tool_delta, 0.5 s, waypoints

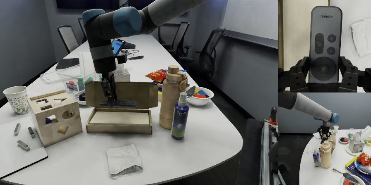R -91 293 553, 19 97 -13, 0 -13 -99, 47. Camera 437, 1 43 90, 100 -2 0

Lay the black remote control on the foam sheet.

R495491527499500498460
